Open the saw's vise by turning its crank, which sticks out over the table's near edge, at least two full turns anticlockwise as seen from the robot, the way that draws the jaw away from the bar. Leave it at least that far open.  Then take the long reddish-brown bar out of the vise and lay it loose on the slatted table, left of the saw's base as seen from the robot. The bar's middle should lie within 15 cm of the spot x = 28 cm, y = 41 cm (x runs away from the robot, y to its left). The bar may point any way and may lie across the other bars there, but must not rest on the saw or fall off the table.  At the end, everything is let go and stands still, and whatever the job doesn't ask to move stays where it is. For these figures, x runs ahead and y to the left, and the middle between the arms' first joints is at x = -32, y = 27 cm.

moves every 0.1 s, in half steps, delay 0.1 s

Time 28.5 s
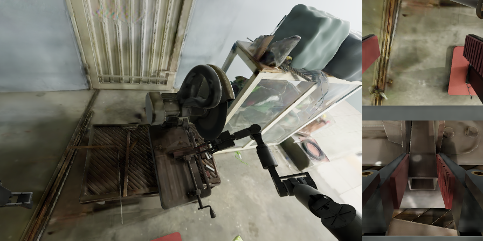C548 R575696360421558481470491595029e665649300 L403673271499600499596502529087e388645227

R500500500500500500473
R500500500500500500473
R498488499
R501476498
R503472497499500504490
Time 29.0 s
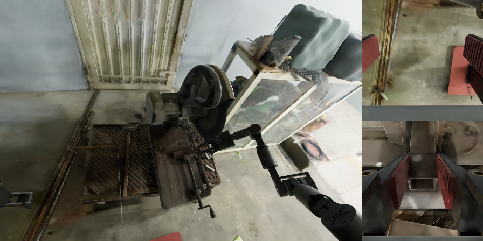C548 R574695359421559481470491595029e665649300 L403673271499600499596502529087e388645227

R501470498498500506490
R501470498498500506490
R501468498498498506490
R502480499
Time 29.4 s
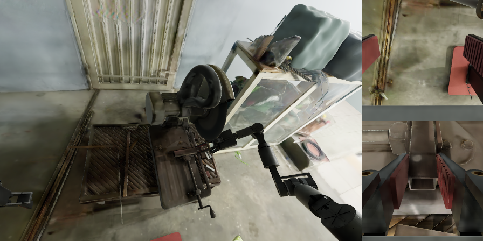C548 R575689359419555480470492595029e666649301 L403673271499600499596502529087e388645227

R500492500
hold
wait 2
R497488495500502506490
R494478490499504512490
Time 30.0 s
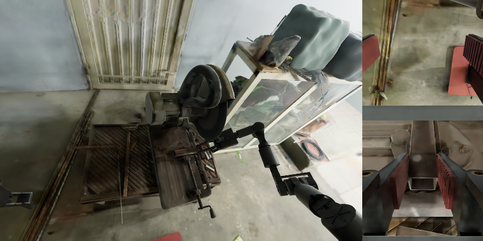C548 R574686358417553480471491595029e666650299 L403673271499600499596502529087e388645227

R493474488496506513490
R493476488497506512490
R493478488497504512490
R488484484496506513490
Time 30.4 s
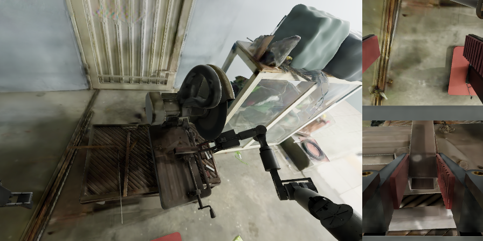C548 R573682356413545482475491596029e666653295 L403673271499600499596502529087e388645227

R482488483496508513490
R481490480496508513490
R481490480498510514490
R485492486499508510490
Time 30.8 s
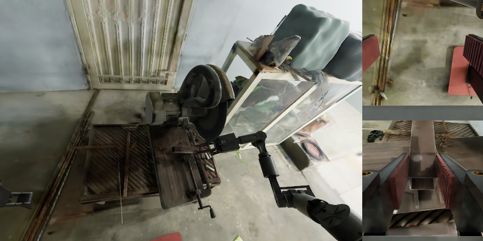C548 R569679353408536487482491598029e665658288 L403673271499600499596502529087e388645227

R483496485497506510490
R480496484497508512490
R478494481499508512490
R478494481499508510490
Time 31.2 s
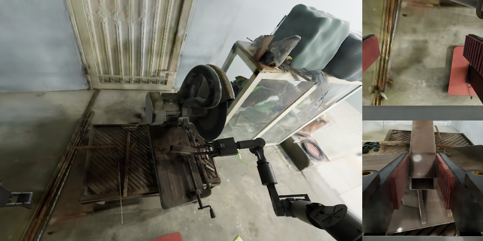C548 R564678349404528492489491599029e662663279 L403673271499600499596502529087e388645227

R478494481499508510490
R485496487500506508490
R484498489498506506490
R478498490498508506490
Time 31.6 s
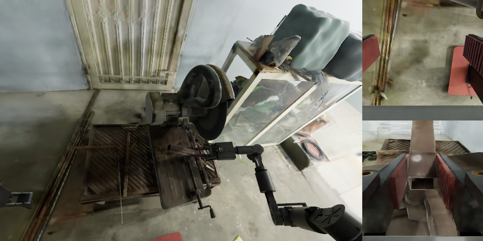C548 R561677347403523497495491599029e659666271 L403673271499600499596502529087e388645227

R475498487500510506490
R475496487500510506490
R475496487500510508490
R482498489498506506490
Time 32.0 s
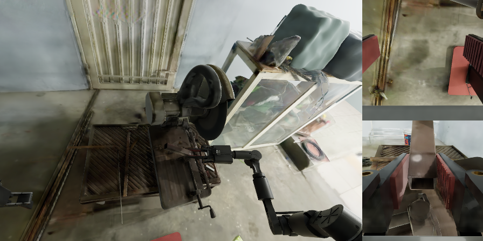C548 R556677344402518503502492600029e655669263 L403673271499600499596502529087e388645227

R481500493499508502490
R474502495500510500490
R471502492500510500490
R471502492500510500490
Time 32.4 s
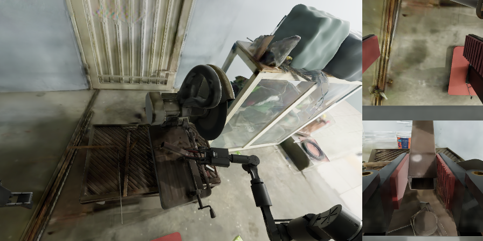C548 R551677343402518509508492599029e652670257 L403673271499600499596502529087e388645227

R473500494500510500490
R481500495500506500490
R480502497500506500490
R476504497500508500490
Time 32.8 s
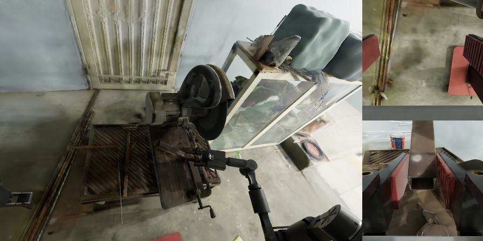C548 R547677343403518515514492599029e648671251 L403673271499600499596502529087e388645227

R472502496498510499490
R471502498499510498490e499498473
R470504496501510498490e506498477
R479504494
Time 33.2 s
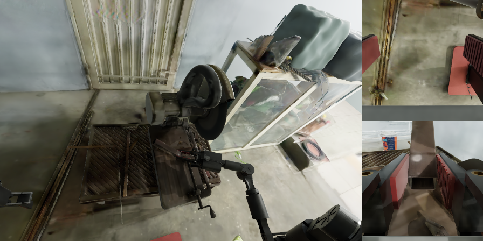C548 R541678342404519522521492597029e645671246 L403673271499600499596502529087e388645227

R482504497499506498490
R475506499499508496490
R471504500501508496490e508498486
R471504498499510498490e517496490
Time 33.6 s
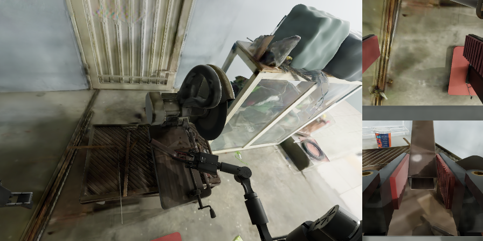C548 R535679343407522528527493596029e645671242 L403673271499600499596502529087e388645227

R470506496499508498490
R482506497
R482504499499506498490
R475506501499510496490e516498496
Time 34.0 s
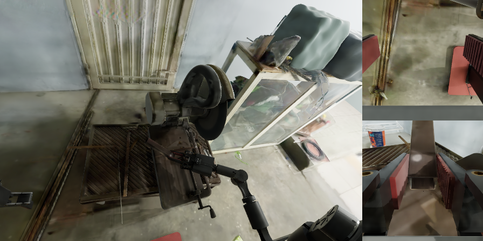C548 R532682342408524532531493595029e646671240 L403673271499600499596502529087e388645227

R471506498499510496490e523496500
R472508496499508496490
R471508498499510496490
R482504499501508498490e510498503
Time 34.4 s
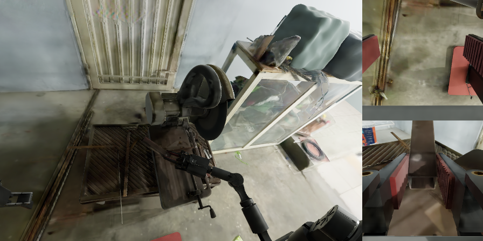C548 R525683342412527539539494592029e646670238 L403673271499600499596502529087e388645227

R482502499501508498490e518498509
R474508497499508496490
R471508498500510494490
R471504500497512495490e477500492
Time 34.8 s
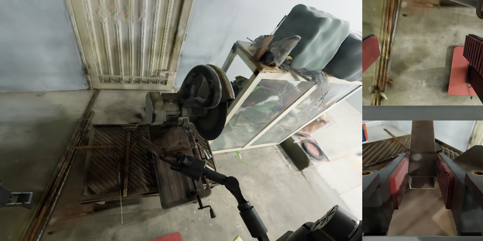C548 R521685342416531544545494589029e644670237 L403673271499600499596502529087e388645227

R471506500497512495490e485498496
R480504498501506496490
R482504499501508498490
R477506500497514497490e462494473
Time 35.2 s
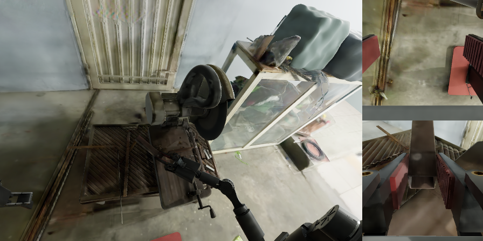C548 R516687343421534551553495585029e637669233 L403673271499600499596502529087e388645227

R472508496495516495490e452490470
R472504496500514494490
R478502498499512496490
R478504498497516497490
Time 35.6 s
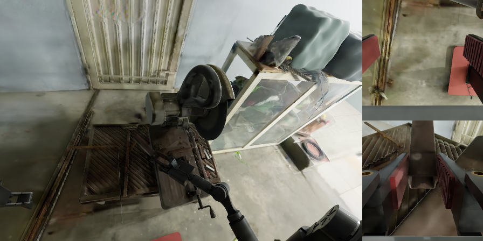C548 R511689342428538558562496579029e628668229 L403673271499600499596502529087e388645227

R476508497495520495490e492500514
R474508497498518491490e491504526
R484502500502510492490
R480502497500512494490
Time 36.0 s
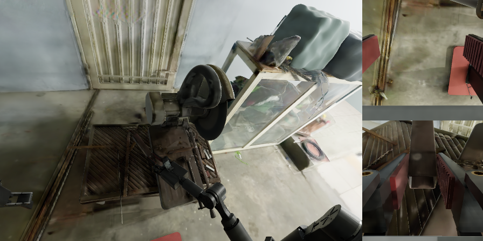C548 R507691341438543565572498570029e624667231 L403673271499600499596502529087e388645227

R478508498493520494490e479502538
R477506500498518491490e476502549
R474504497498518493490
R476512497496518493490
